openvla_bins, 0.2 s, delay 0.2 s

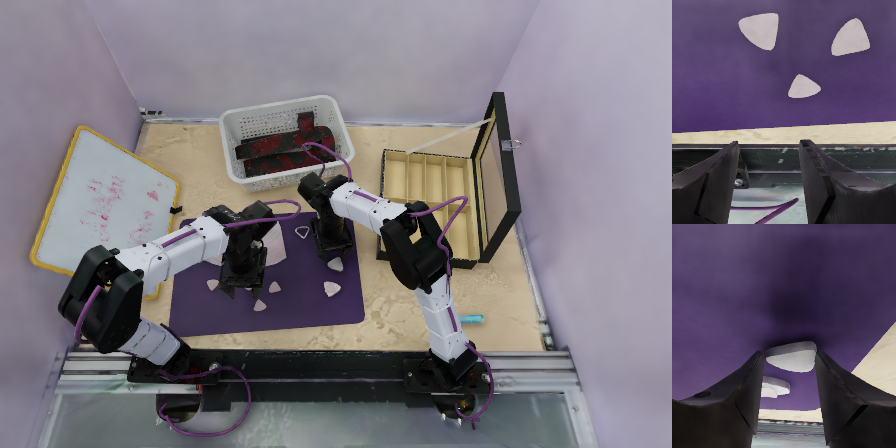R -6 88 1062, -3 50 87, 97 -19 14, 39. L -211 159 948, -5 50 86, 100 3 4, 44. Camera 990, 4 -49 -87

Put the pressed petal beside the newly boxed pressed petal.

128 123 119 128 128 128 156 128 128 128 128 128 128 127
